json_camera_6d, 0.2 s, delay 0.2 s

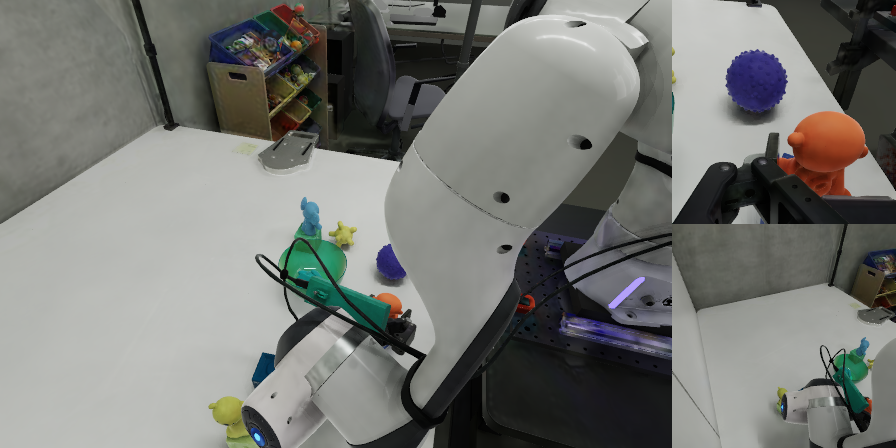R 101 155 677, 54 -23 81, 83 26 -49, 72. Camera 663, 0 -76 -65
{"arm": {"position": [0.101, 0.155, 0.677], "rotation": [0.100, -0.939, -0.329, 0.834, 0.259, -0.487], "gripper": 0.072}}

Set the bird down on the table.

{"arm": {"position": [0.087, 0.167, 0.650], "rotation": [0.089, -0.942, -0.325, 0.827, 0.252, -0.503], "gripper": 0.073}}
